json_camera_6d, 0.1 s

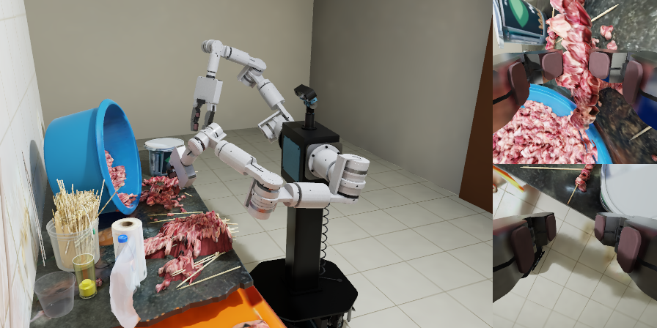R -249 -174 2293, -22 97 13, -72 -25 65, 68. L -338 83 2008, -33 33 88, 35 91 -20, 21. Base. Head 0 30. Camera 1640, 0 -94 -34
{"right": {"position": [-0.249, -0.174, 2.293], "rotation": [-0.662, -0.050, -0.747, -0.716, -0.250, 0.651], "gripper": 0.068}, "left": {"position": [-0.338, 0.083, 2.008], "rotation": [0.873, -0.246, 0.422, 0.355, 0.913, -0.203], "gripper": 0.021}, "base": [0.000, 0.000, 0.000], "head": [-0.001, 0.525]}

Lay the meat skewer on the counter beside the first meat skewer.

{"right": {"position": [-0.245, -0.137, 2.246], "rotation": [-0.692, -0.051, -0.720, -0.712, -0.115, 0.692], "gripper": 0.073}, "left": {"position": [-0.337, 0.083, 2.008], "rotation": [0.873, -0.247, 0.421, 0.356, 0.912, -0.203], "gripper": 0.021}, "base": [0.000, 0.000, 0.000], "head": [-0.003, 0.528]}
